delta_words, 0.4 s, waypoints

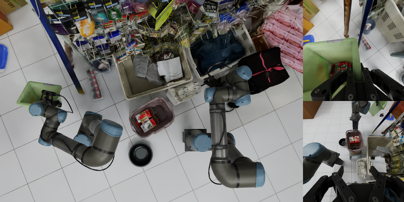R 326 1402 180, -48 85 -22, -39 2 92, 88. L -650 1588 145, -2 97 25, 97 8 -22, 23. Camera 2106, 0 100 9, 100 0 0

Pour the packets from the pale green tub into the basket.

R right 0 tipaway 0 L right 87 up 67 near 31 tipnear 3 cw 10 tipleft 1 close 23
